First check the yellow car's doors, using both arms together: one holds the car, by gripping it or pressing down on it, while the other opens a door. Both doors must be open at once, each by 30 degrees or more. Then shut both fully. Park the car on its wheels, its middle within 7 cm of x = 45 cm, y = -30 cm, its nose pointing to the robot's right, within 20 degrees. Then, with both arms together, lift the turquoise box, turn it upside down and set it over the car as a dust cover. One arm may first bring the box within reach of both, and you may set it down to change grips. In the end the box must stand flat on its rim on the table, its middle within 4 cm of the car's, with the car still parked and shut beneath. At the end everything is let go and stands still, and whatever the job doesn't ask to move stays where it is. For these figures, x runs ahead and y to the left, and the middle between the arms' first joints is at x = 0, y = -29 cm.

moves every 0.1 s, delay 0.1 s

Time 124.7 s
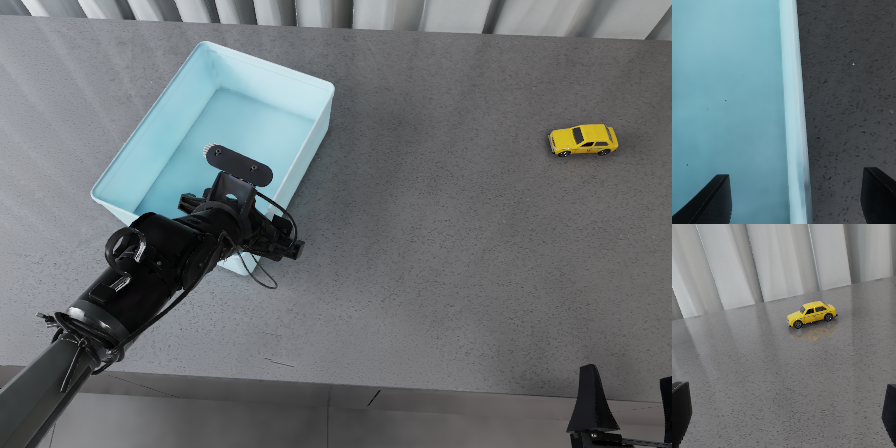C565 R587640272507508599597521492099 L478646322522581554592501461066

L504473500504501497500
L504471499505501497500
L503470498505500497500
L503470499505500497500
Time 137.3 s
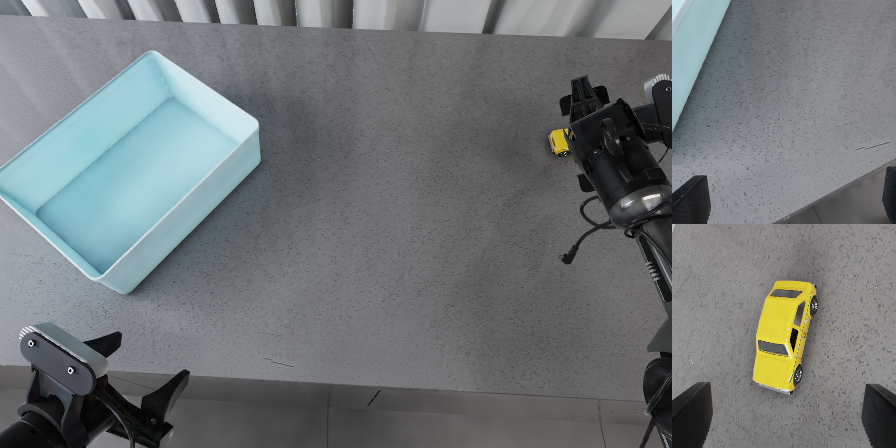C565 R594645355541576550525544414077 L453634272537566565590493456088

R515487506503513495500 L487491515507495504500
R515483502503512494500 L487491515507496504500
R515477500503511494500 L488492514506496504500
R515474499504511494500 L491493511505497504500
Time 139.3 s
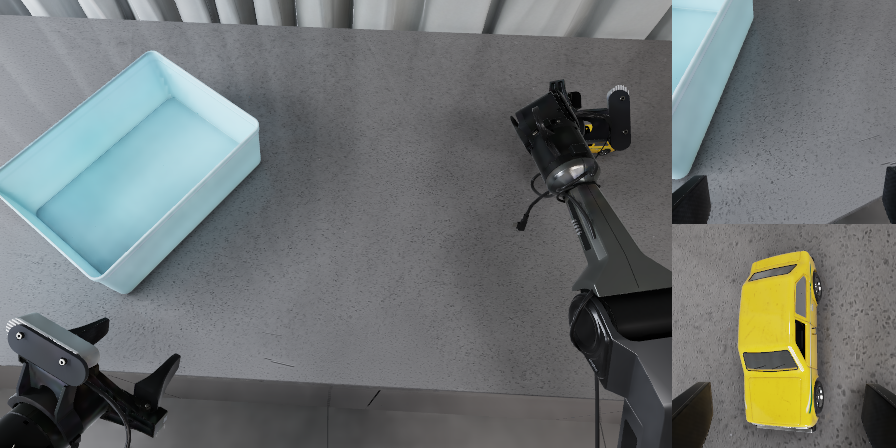C565 R596661364552576539506542410077 L450632276532563570591499459088

R506476495503502498500
R503486498
R501496499
hold
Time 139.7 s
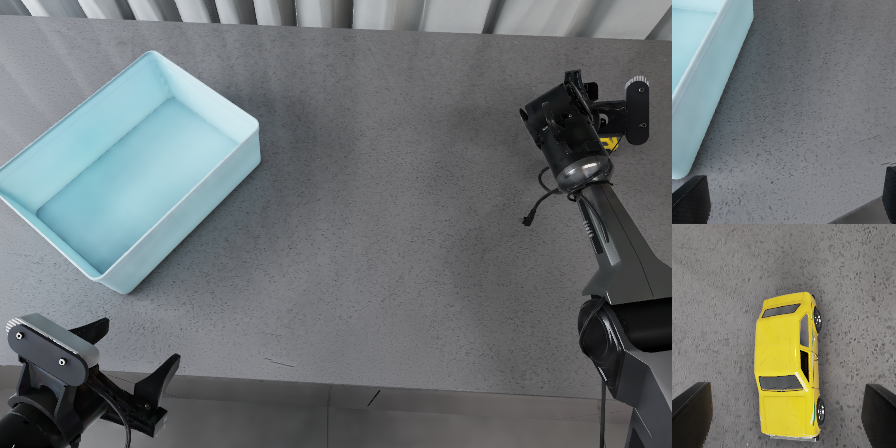C565 R598654363555574539505544410077 L450632276532563570591499459088

hold
R503504503500500500491
R506506505499500500491
R512512509499500500488
R517516512499500500492
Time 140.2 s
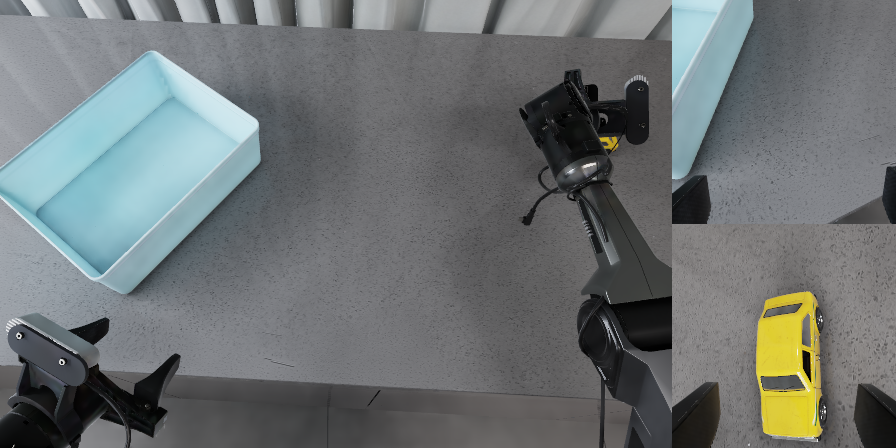C565 R598654363555574540505544411068 L450632276532563570591499459088

R517515510
R514514511
R510512512
R508511512
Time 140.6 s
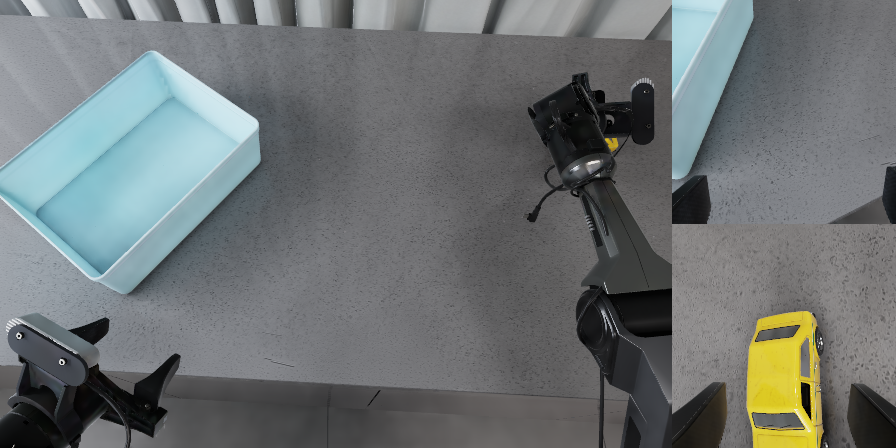C565 R604659365557574537504542410062 L450632276532563570591499459088

R506509510
R505508509
R504507509
R503507509
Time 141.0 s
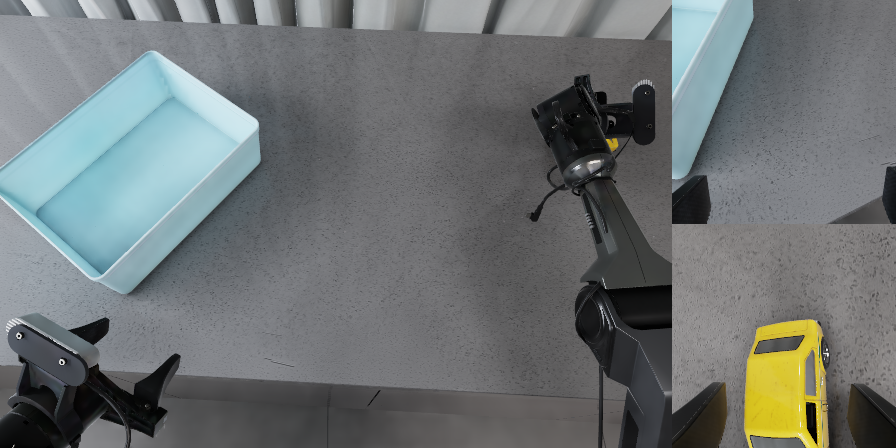C565 R606661367557574537504542409062 L450632276532563570591499459088

R503507508
R503507508
R503506508
R502504507502498501491
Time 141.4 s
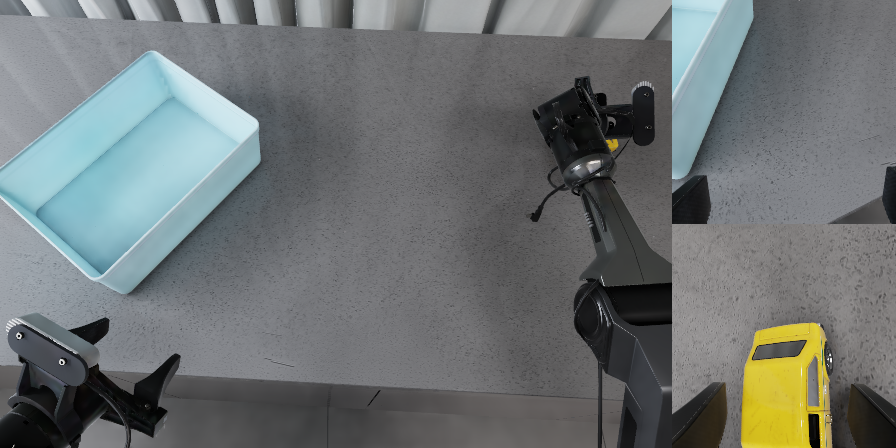C565 R607663368557574537504542409062 L450632276532563570591499459088

R500503506502498501491
R500503505501498501491
R500502504501499501495
R500502504
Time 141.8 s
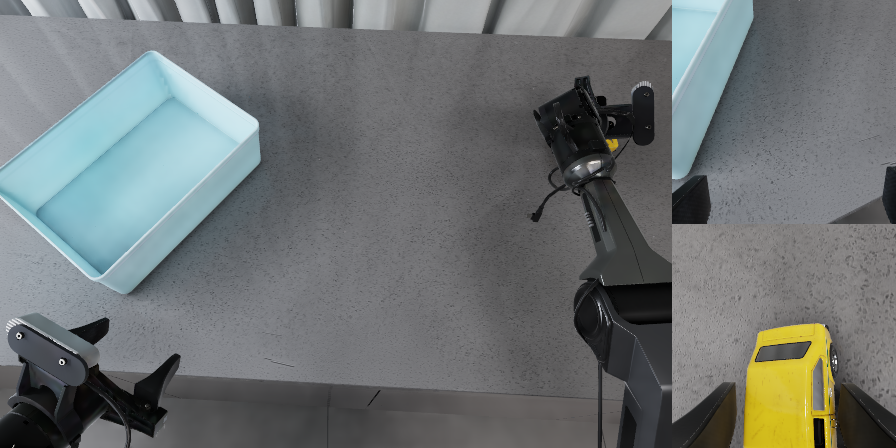C565 R607664368556574538505543410052 L450632276532563570591499459088

R500501504
R500500504
R500501503
R499501502501499501491
